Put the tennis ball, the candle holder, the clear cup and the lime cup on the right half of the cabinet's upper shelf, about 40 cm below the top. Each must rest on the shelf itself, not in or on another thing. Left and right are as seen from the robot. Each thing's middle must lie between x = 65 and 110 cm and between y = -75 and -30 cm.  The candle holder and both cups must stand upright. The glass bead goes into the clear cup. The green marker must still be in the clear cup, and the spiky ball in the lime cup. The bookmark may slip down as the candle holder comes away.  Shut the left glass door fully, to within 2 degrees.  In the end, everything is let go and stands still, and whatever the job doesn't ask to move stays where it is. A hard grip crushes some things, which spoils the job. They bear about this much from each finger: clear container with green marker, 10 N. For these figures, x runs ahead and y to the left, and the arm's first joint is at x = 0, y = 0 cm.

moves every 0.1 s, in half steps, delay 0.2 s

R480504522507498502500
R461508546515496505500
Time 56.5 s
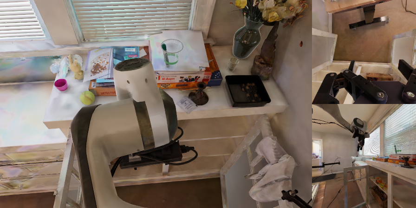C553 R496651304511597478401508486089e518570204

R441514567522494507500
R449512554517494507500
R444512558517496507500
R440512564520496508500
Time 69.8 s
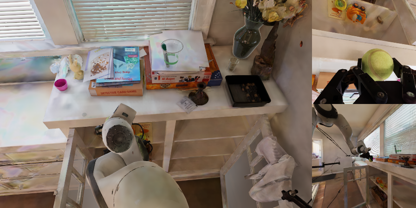C553 R454683363477576560406499465063e507581237

R574548489501502496490
R561540491
R561546493501502497490
R562550495
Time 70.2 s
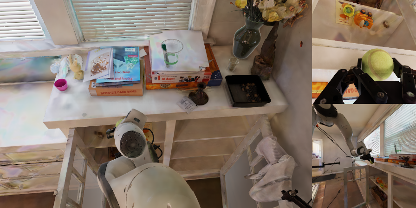C553 R466690362480577561405500468063e510581238

R571556496501502497490
R557544495
R558548497501500496490
R558550497501500496490
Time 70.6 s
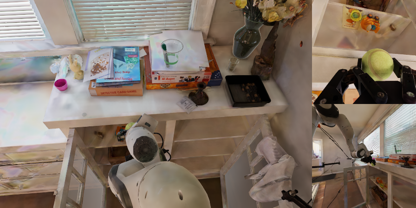C553 R475697362481577561404499472063e513583242

R569554497501502496490
R556544495
R560546496
R563550497501500496490
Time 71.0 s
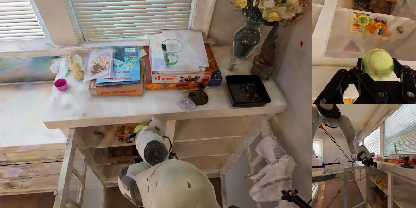C553 R484704363483577562403499475063e515586246

R573556498
R554544498
R557546499501500496490
R558548503
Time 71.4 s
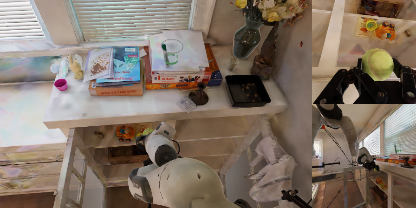C553 R494711363485577562402499478063e519590250

R566554507502500495490
R555542506
R560546509502500495490
R563550510
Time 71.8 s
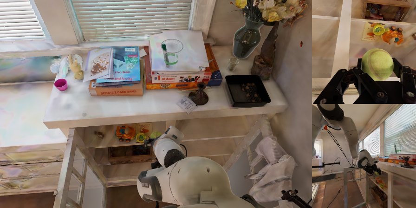C553 R501717363487577562402498481063e522593254

R572556511501500496490
R558544509
R562548508502500495490
R562550508502500495490
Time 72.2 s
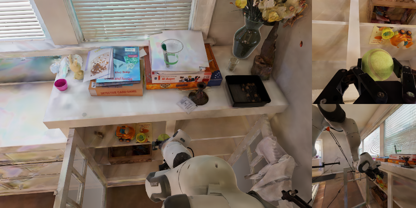C553 R511725364489577563401498484063e527598258

R569556510502500495490
R556546508501498496490
R560548509502498493490
R565550509502498493490
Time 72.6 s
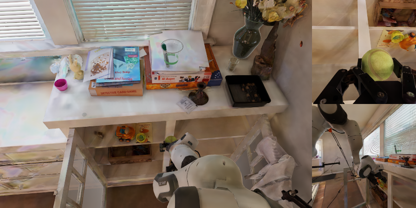C553 R520732364491577563401498488063e531604262

R571556509502500495490
R555546506
R560550509501498496490
R563552510501498496490
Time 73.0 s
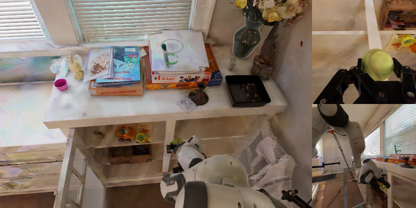C553 R529739365493577564400499491063e536609264

R572558511501500496490
R556546508
R553550517
R552554526501498496490
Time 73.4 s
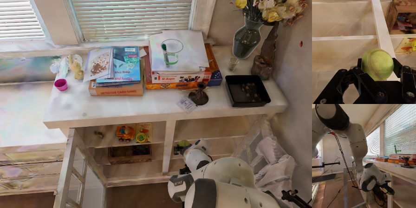C553 R537745366495577564400499493063e541615266

R554560534
R549568549e544582512
R541572562
R532570567498496494490
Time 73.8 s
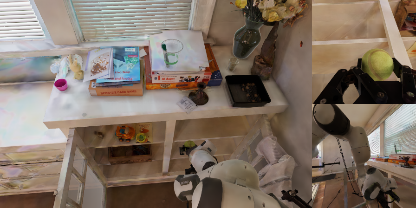C553 R546752368496576564400499496063e546623268

R517564579498494494490
R503560588498492494490e510596516
R496552584498492494490
R493548587498492494490
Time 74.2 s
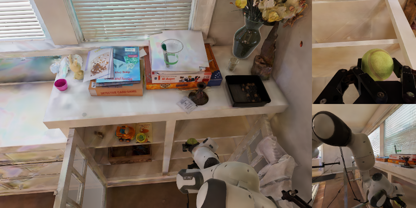C553 R551761378497576565400499497063e550636270

R493548589496492495490
R492546581496492495490
R489546584498492494490
R491546582498492494490
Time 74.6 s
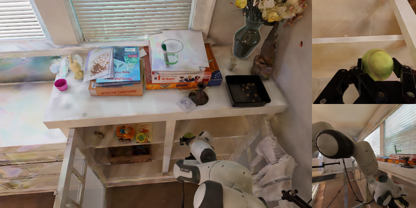C553 R549766390495576565400499494063e550647272

R492542568498492494490
R492540562498492494490
R493538553497492492490
R493536547497492492490
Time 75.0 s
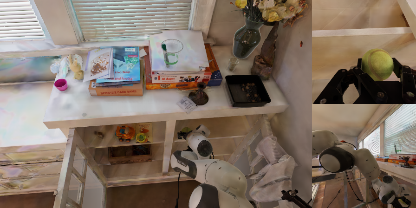C553 R547770401494576565400498493063e548659272

R495530534497492492490
R495528527497492492490
R495528521497492492490
R492526520497492492490
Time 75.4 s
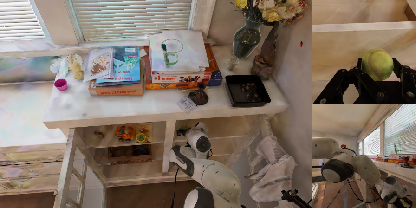C553 R546773407494576565400498493063e545669272

R491524518495492493490
R489524517495492493490
R489524517495492491490
R491524516495492491490
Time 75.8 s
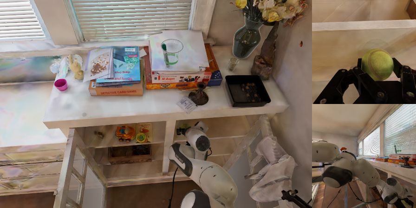C553 R547775409494575565400498493063e543674271

R489520510495492493490
R489516506497494492490
R490514501495494493490
R491512499495492493490
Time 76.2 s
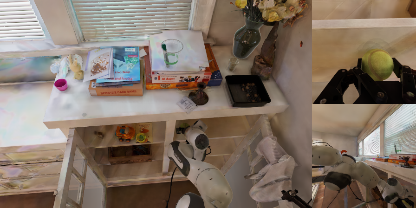C553 R546777412494576565400498493063e539681270

R489510500496492495490
R489508498494492496490
R487508498494494496490e487498505
R489506500497496497490
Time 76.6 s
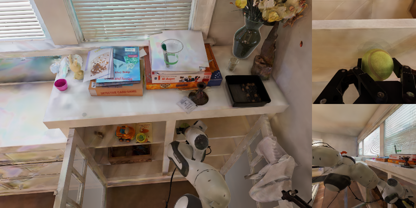C553 R547778412494576565400500492063e538683270

R491506499
R494506496
R501506496
R502506495
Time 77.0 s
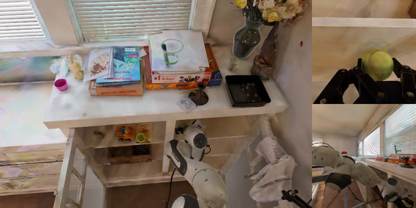C553 R545778412494576564401501490063e536683270

R502504495
R502504495
R502504495
R502504495
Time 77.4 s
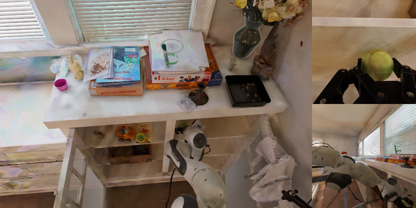C553 R545778413494576564401501490063e536683270

R502504495
R502504495
R502504495
R502504495498500501517
R502504495498500501517
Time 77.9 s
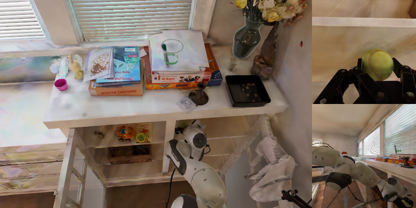C553 R545778413494576564401501490063e536683270

R503502490498500501517
R502496489501500502511
R501482491
R497470492
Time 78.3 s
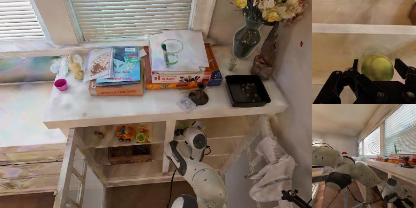C553 R546781410495578563401502489079e536683270

R494464489
R491460486
R490458478
R488458472
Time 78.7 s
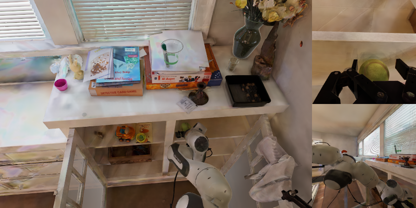C553 R547781407495578563401502489080e540678271

R487456462
R486454454
R490446440501506504500
R492440429501512504500e508372512
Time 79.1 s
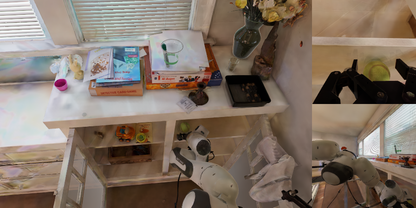C553 R549780403496578563401503490080e545671272

R488440434502514506500
R479438429502516506500
R472434425503516503500
R468434422503518503500
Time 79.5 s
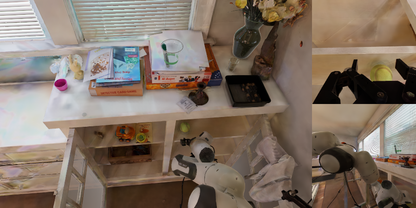C553 R554778393499578563400503496080e548659272

R434438432504512505500
R400442444502506506500
R375448457504500505500
R358456476504494505500
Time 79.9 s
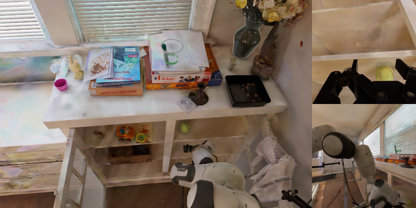C553 R557774378507578563400504506080e546646273

R349462494505490507500
R348466507506486506500
R374468517506488506500
R373472519506488506500
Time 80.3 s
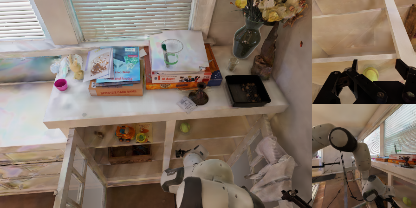C553 R544771371506579561400503505080e539639275

R369474520506488506500
R357474521508486504500
R371474524508488504500
R366474522508486504500
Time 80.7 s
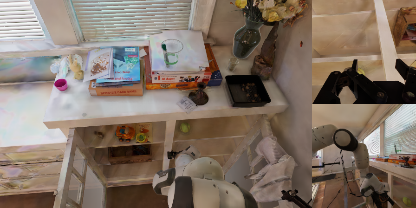C553 R533771369503579561400503501080e533637276

R361474521508484504500
R354474519508484506500
R371474520508486506500
R368474521508484504500
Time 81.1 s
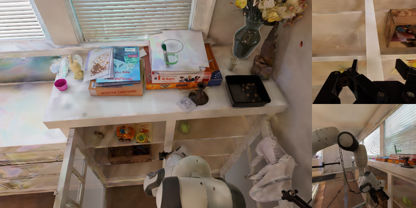C553 R521771369500579561400503497080e526637277

R362476523508482504500
R352476525508478504500
R367476526508480504500
R372478539510474505500
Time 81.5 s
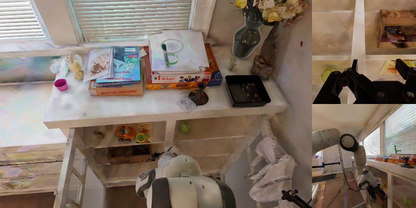C553 R509771368497579561400502493080e521637277

R381480553510468505500
R383482560510464505500
R393488559509466507500
R405492561509468507500
